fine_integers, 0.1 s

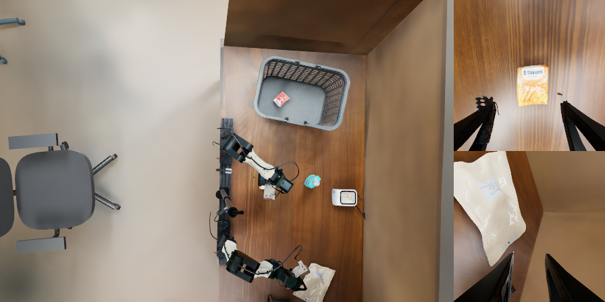R 411 -463 133, 76 -50 -42, 27 -34 90, 36. L 222 62 90, -1 -23 -97, -100 3 1, 78. Camera -56 186 2009, 3 2 -100, 100 3 3
41091,-46279,13303,18935,8561,7058,3582,22238,6188,9005,20563,-21257,2392,7837

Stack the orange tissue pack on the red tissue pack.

41116,-46299,13313,18935,8560,7065,3595,21921,5787,9088,20262,-21337,2455,7756
